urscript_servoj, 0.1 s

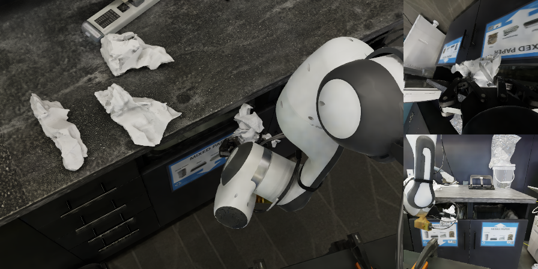R joints -7 51 20 -127 -138 114 150, 561 43 -120, 74 -40 -54, 35 91 -20, 61. Camera 104 291 865, 45 -11 -89, -23 -97 0
servoj([-0.1151, 0.8925, 0.3520, -2.2155, -2.4130, 1.9931, 2.6202])
rq_move(79)

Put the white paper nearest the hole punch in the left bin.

servoj([-0.0994, 0.9596, 0.3696, -2.1482, -2.4986, 1.9230, 2.6281])
rq_move(189)
